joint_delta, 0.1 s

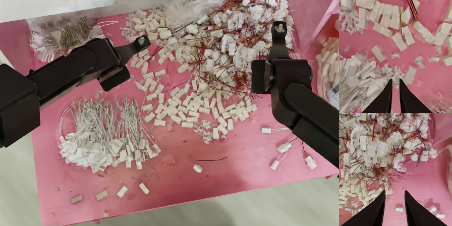R joints -53 35 69 -89 -65 -48 63, 526 -207 113, 37 2 -93, 2 -100 -1, 29. L joints 66 -20 -98 56 60 -9 -51, 571 141 27, 28 0 -96, -81 -54 -24, 10. Camera 117 -10 1053, 33 1 -95, 3 -100 0

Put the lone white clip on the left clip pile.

R500500500500500500500501 L499506499495500495501497
